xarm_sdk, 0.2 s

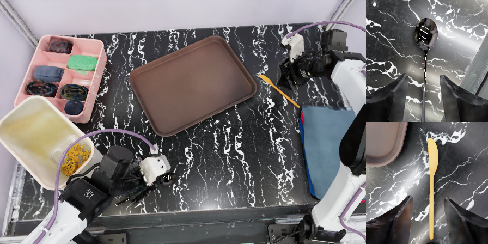R 488 -326 81, 47 42 -77, 64 -76 -3, 42. L 169 134 84, 24 -59 -77, -91 -42 4, 42. Camera 40 33 856, 37 -1 -93, -6 -100 -1
right.set_servo_cartesian([487.7, -326.2, 81.5, -178.1, -39.3, 38.9])
right.set_gripper_position(413)
left.set_servo_cartesian([169.0, 133.5, 83.9, 177.2, -39.2, -63.6])
left.set_gripper_position(413)

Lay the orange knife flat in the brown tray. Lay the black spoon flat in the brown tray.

right.set_servo_cartesian([486.4, -330.9, 50.5, -178.1, -39.3, 38.4])
right.set_gripper_position(414)
left.set_servo_cartesian([162.6, 141.1, 50.8, 179.7, -38.4, -67.9])
left.set_gripper_position(417)
